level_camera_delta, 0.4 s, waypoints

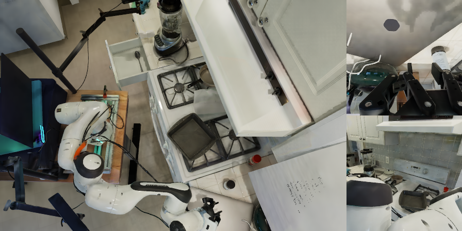R 223 1282 -32, 60 77 22, -32 -1 95, 36. Camera 1404, 0 94 34, 100 0 0

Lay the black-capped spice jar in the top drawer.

R485489545500487497522
